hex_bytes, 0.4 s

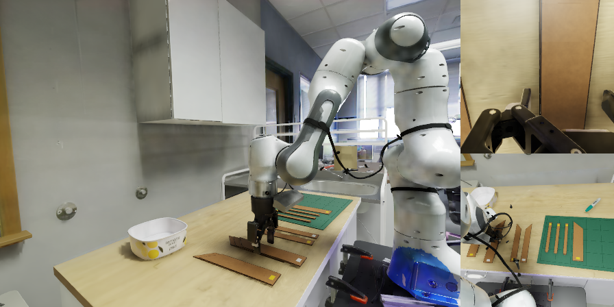R 93 346 677, 0 100 0, -63 0 -78, 75. Camera 362, 0 7 100, 100 4 0

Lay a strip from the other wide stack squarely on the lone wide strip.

8027EF8068008008001D4
